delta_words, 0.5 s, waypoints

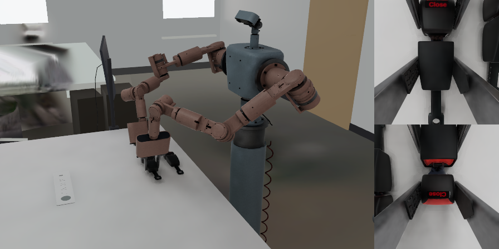R -188 823 1767, 13 93 -36, -94 1 -33, 51. L -164 821 1694, -10 93 35, 94 -2 34, 49. Camera 850, 0 34 94, 100 0 0

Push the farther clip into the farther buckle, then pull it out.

R left 5 up 1 away 15 tipaway 0 close 41 L right 1 up 1 near 1 tipaway 0 close 43
